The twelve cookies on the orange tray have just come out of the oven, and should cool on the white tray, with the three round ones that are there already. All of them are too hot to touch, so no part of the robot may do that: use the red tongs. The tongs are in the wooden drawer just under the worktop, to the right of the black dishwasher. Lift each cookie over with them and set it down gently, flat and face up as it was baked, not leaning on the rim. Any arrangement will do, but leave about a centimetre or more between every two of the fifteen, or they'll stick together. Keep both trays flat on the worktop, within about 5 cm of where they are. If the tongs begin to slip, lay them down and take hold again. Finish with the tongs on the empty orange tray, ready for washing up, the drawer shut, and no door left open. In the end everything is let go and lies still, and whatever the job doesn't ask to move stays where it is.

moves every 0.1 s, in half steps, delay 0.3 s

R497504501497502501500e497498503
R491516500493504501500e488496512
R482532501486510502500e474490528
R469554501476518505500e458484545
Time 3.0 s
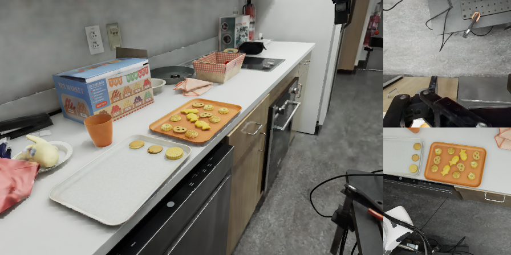C527 R576520390520598501449511414088e651453310

R454574506466526507500e439480565
R441592511460534506500e417480584
R433604518457542503500e396482596
R429614528454552499500e376488607
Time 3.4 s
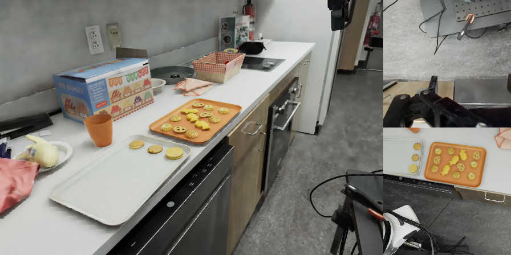C527 R574525390519598493446504416088e648452313

R428622540456560496500e357498610
R433632553460568491500e343510612
R441640570465574485500e332526607
R452648584471578481500e325542604
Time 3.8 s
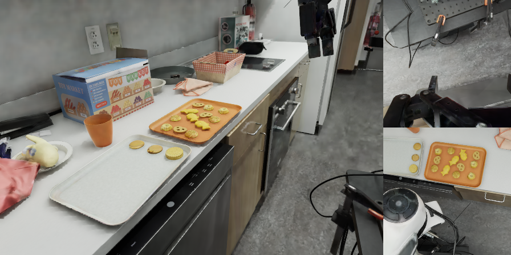C527 R567541390511594467430484431088e636450324

R468652602479580478500e322560596
R485652622491584472500e319576584
R501650641502584466500e316592570
R517638654512578464500e321604554
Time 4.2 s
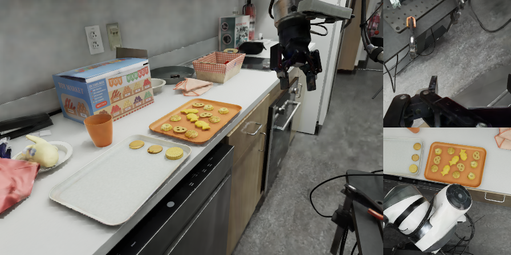C527 R560562397500585447409477464088e615453339

R531624662521572461500e329616540
R540604671530566461500e339624527
R546580673537560462500e353630516
R544556673542552464500e367632505
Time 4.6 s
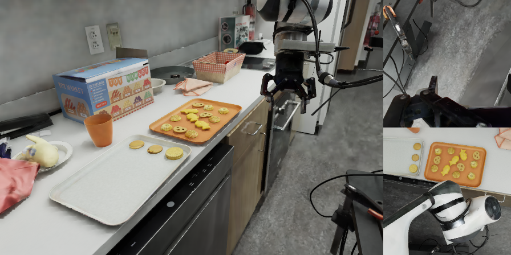C527 R562583414487585448401489507088e592463349

R540532666545544467500e381630498
R533514657544536469500e397626491
R525498642543528471500e413618488
R515488625542522475500e428608486
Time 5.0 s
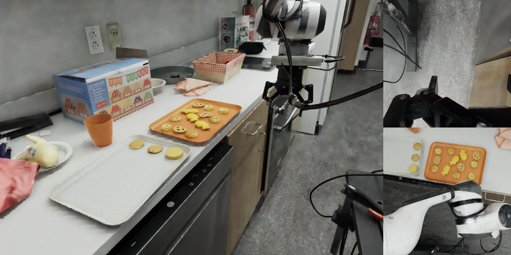C527 R570595438487594467407500537088e574479352

R506484605536516479500e443594486
R499484581529512484500e456576487
R498488558521508487500e471556492
R498492539514506493500e482536496
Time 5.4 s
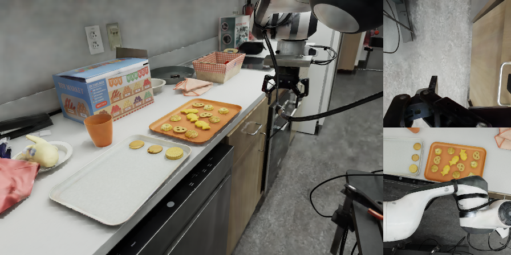C527 R574595457494599488413501550088e562493351

R498496525509504495500
R496496518505504498500
R494494513
R493494512
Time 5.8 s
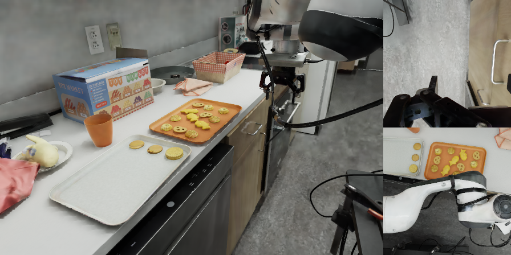C527 R574594464500600498415501553088e557501349

R491494511
R493496510
R495498507
R498500504
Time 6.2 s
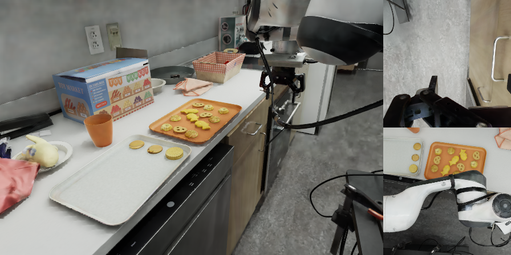C527 R574593465501600499415501553088e557502349

hold
hold
hold
hold
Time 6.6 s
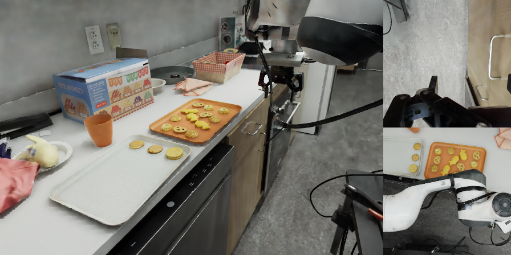C527 R573593466500600500416501554088e557502349

hold
R499510497509502504460
R496520494516502507460
R494542484532504512460
R493560471543504517463
R496574459549504517472
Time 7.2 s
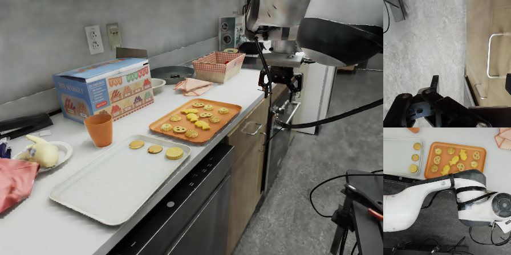C527 R573593467499600502416498555080e556503348

R501576452552504516482
R503578460553504515491
R499578469551506514500
R490572493538504508500
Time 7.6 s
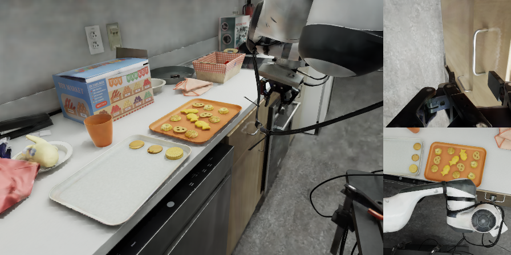C527 R569601467489596525420477556042e553505340

R483566514525500502500
R477554533514498498500
R472548549509496495500
R475546552506496496500
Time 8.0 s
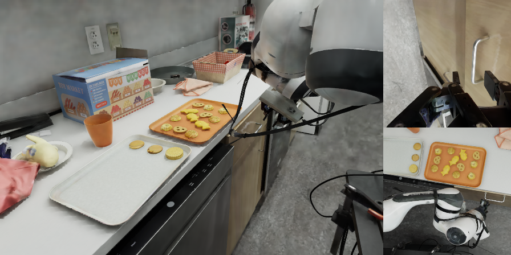C527 R566613464482586548426456552037e549510331

R482546551
R491544544
R494544539
R494542533
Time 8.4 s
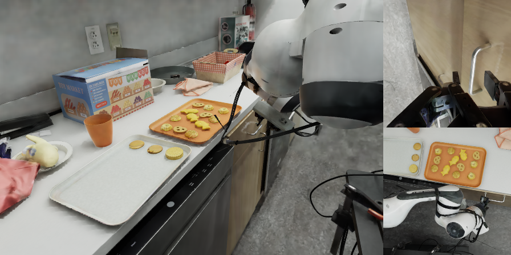C527 R562620468482584551425455549037e548518333

R494540528
R497528521
R500518515
R500508509
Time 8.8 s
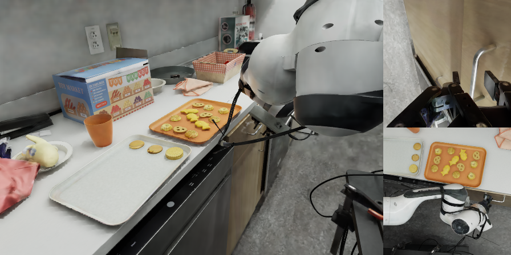C527 R560626473482584551425454549037e548523338

R501504507
R500502504
R503502503
R501504503
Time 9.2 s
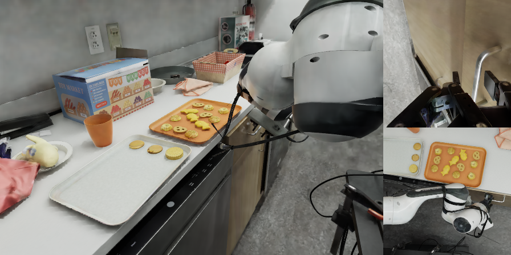C527 R560628475482584551425455548037e548526339

hold
hold
hold
hold
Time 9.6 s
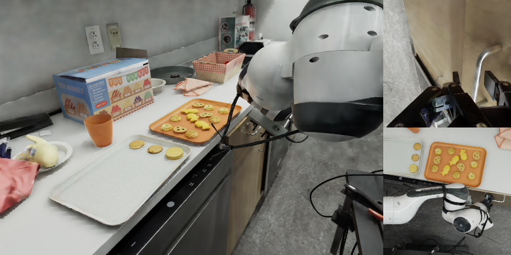C527 R560629475483584552425455549037e548526340

R499496497
R499498497
hold
hold
hold
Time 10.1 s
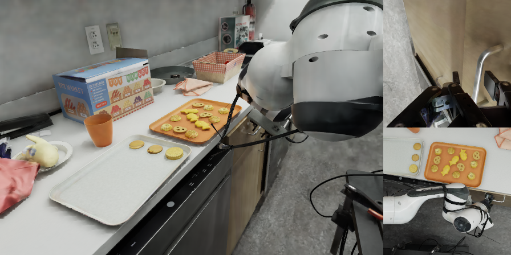C527 R560629476483584552425455549037e548527340

hold
hold
hold
hold
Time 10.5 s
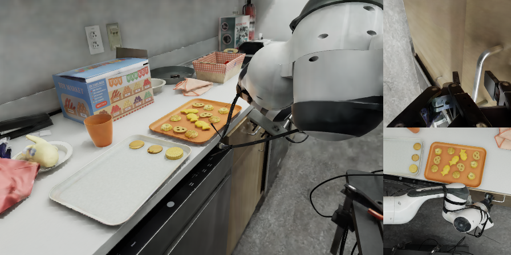C527 R560629476483584552425455548037e549526340

hold
hold
hold
hold
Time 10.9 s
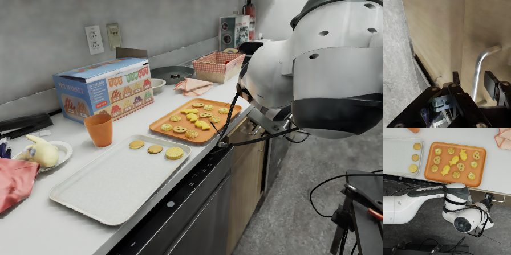C527 R560629476483584552425455548037e549526340

hold
R501498498500500500462
R499498497500500500462
R498498499500500500466
R498498499500500500475
R502502496498500499485
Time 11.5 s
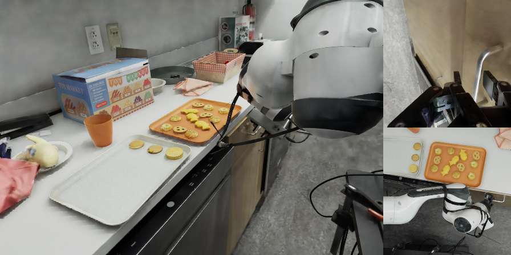C527 R560629475483584552425455548030e549526340

R504504495499500497492
R516506489499500497492
R525506483499500497492
R547506468e499488488
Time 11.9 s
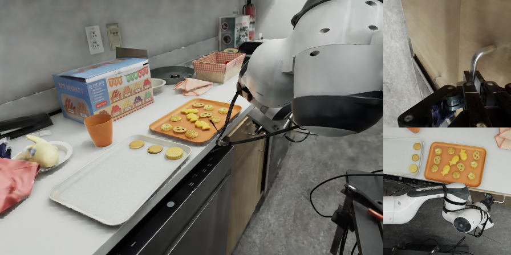C527 R559628476482583552425454548008e549525340

R568506456e498482484
R596506437
R617506423
R633506412
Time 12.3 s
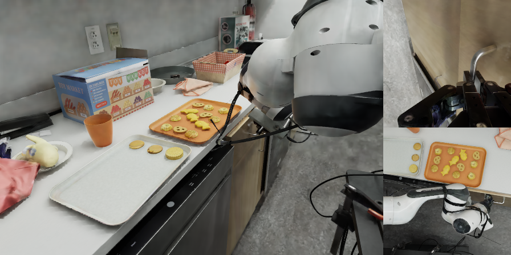C527 R561628475482583553425454548008e549524340

R642506407
R644506406
R644504406
R641504409
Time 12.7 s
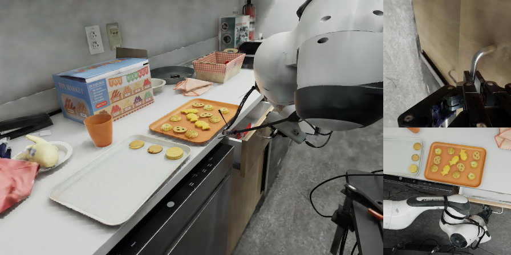C527 R575628466482583553425453547008e548521337

R636504409
R620504422
R605504431
R578504447
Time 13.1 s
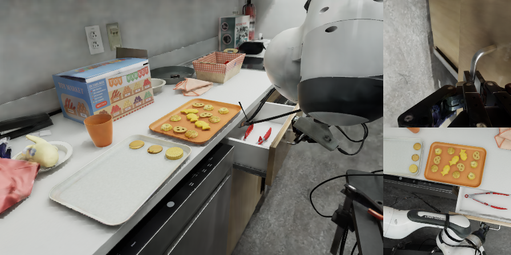C527 R594628454482583553425454548008e548518335

R556504462
R529504478
R510504491
R498504499
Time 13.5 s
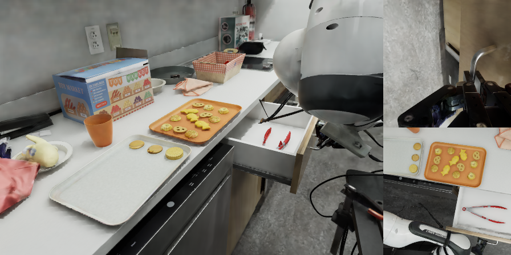C527 R609628444484583553425455549008e548517335

R493504501
R493504501
R493504501
R493504501
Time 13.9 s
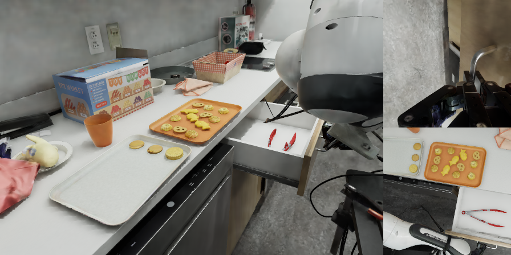C527 R612628442485584553425456549008e548517335

R493504501
R493504501498496504516
R493504501498496504516
R499490493499498502515
R510468493503500499507
R517428492508506482500
R514396489513508466500
